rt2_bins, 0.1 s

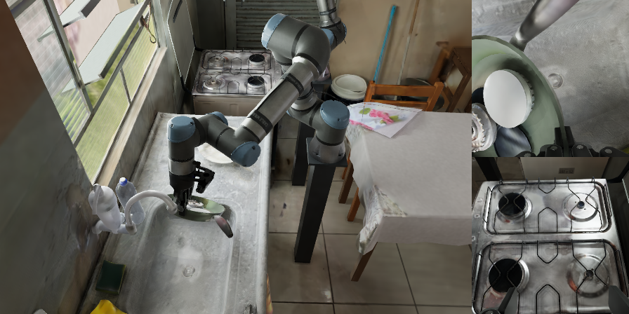R 469 -618 223, 0 51 -86, 100 0 0, 87. L 523 768 162, 6 23 -97, 26 94 24, 6. Camera 288 1430 1109, 6 -69 -72, -100 -8 -2

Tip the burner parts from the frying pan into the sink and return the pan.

0 128 128 128 128 128 128 1 128 135 125 141 124 128 255
